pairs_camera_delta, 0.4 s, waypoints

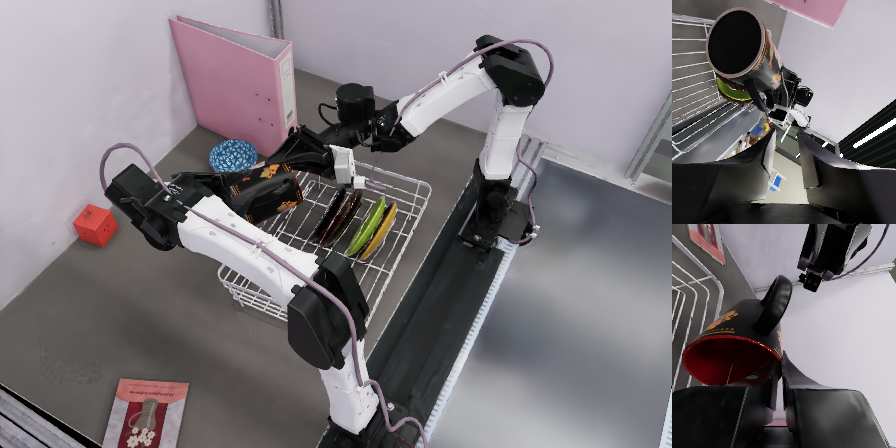R -115 -110 1076, -75 53 -39, -14 -71 -69, 6. L -152 -64 945, 32 -41 85, -13 -91 -39, 35. Camera 1031, 0 -63 -78

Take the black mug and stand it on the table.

R: position x=+48 y=-78 z=+16 rotation rx=+0.6 ry=+15.7 rz=+4.1 grip=-6 | L: position x=+12 y=+29 z=+36 rotation rx=-0.4 ry=+3.4 rz=+15.4 grip=-9
